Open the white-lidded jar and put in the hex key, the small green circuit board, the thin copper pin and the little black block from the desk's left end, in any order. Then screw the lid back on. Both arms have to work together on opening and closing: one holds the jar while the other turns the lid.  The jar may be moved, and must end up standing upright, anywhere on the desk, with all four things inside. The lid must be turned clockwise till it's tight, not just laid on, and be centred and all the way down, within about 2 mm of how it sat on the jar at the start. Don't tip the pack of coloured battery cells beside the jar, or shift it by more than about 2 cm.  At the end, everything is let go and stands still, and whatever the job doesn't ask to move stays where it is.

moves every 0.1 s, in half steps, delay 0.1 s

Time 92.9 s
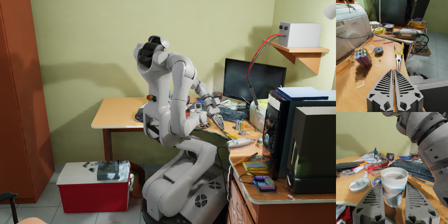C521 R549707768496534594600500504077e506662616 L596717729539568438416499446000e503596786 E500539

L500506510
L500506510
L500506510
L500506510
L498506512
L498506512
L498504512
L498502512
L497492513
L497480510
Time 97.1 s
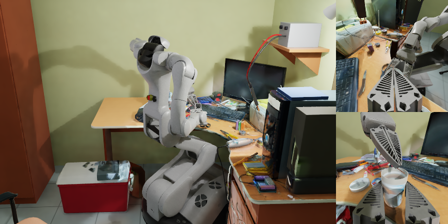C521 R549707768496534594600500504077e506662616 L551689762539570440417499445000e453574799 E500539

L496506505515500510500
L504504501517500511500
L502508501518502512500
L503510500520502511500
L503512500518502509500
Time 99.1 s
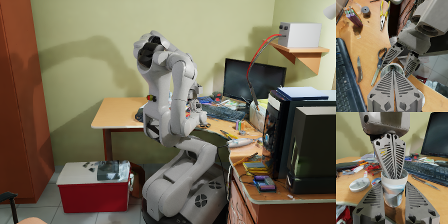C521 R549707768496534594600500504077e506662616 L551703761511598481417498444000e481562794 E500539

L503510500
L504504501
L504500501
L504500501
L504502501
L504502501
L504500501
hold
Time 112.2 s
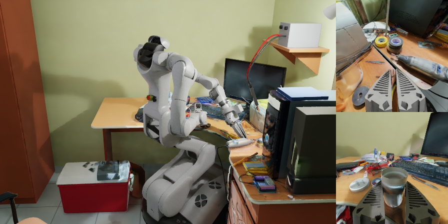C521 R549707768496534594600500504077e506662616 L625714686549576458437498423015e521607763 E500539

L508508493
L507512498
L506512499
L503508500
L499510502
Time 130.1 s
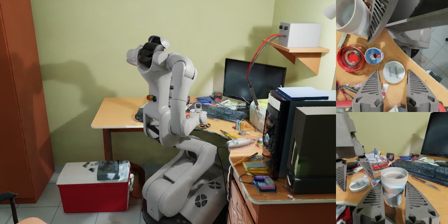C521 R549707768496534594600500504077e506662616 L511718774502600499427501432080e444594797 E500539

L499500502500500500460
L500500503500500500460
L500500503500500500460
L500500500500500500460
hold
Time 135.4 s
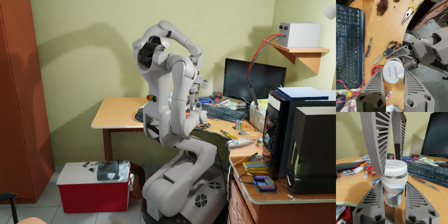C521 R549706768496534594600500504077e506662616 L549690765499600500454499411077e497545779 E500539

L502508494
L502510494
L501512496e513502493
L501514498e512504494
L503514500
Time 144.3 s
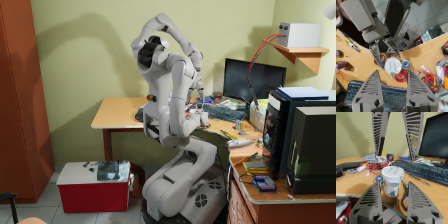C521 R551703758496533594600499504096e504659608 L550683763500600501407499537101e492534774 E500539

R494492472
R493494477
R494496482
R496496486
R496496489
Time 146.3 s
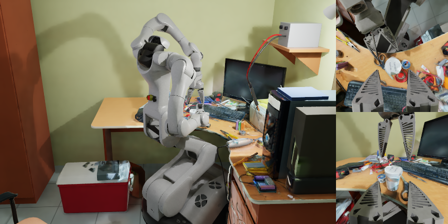C521 R550701750496533594600500505096e502656602 L550683763500600501407499537101e493534774 E500539

hold
hold
hold
hold
hold
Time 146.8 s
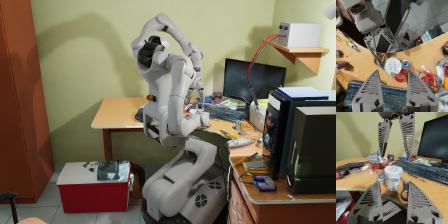C521 R550701750496533594600500505096e502656602 L550683763500600501407499537101e493534774 E500539

done
